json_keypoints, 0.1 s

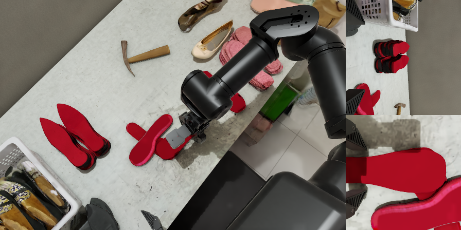R 312 -134 10, 1 5 -100, 99 -14 0, 72. L 261 232 145, 94 -15 -29, -15 -99 2, 108. Camera 235 46 958, 18 -18 -97, -72 -69 0
{"right": {"points": [310.6, -140.1, 130.3, 266.4, -127.3, 10.2, 357.9, -140.6, 10.7]}, "left": {"points": [147.5, 249.3, 180.0, 251.3, 168.6, 145.6, 270.3, 294.9, 143.7]}}

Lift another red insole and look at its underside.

{"right": {"points": [310.7, -140.2, 130.3, 282.8, -129.7, 10.3, 341.4, -138.2, 10.6]}}
